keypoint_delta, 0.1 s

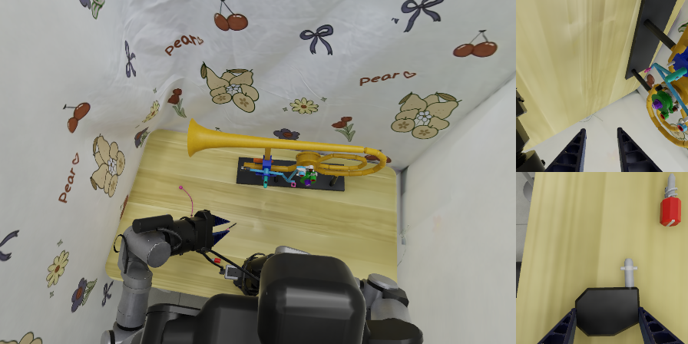R -42 1278 183, -50 86 3, 7 0 100, 50. L -81 1078 306, 62 69 37, 5 -51 86, 28. Camera 1292, 1 91 41, 100 -1 0

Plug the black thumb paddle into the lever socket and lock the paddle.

R500498500502501540496500458 L500500500500498504500502496
